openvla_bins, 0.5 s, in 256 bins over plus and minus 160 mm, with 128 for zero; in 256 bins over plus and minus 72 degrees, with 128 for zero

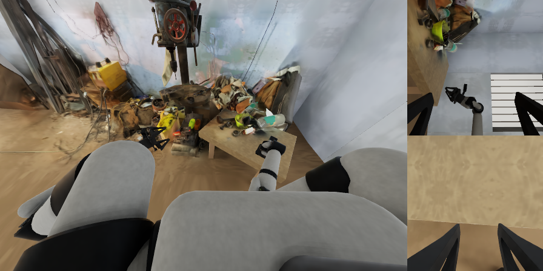R 395 124 776, 19 25 95, 82 49 -29, 41. L -213 -5 642, 79 -44 43, -1 -70 -72, 89. Base. Camera 756, 0 -69 -72

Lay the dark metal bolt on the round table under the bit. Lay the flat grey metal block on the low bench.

128 128 128 128 128 128 117 128 128 128 128 128 128 253 145 139 128
